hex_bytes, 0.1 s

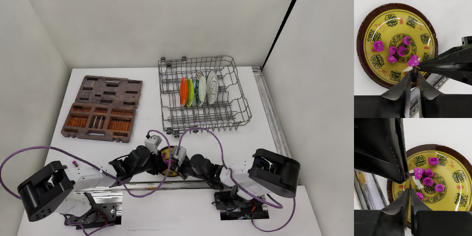R -5 939 324, -83 42 37, 42 3 91, 2. L -38 920 326, 66 59 47, 75 -50 -43, 11. Camera 984, 2 85 53, 100 -2 0

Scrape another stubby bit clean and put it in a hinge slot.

7F67FE7FC800800800FFF800800800800800800FFF
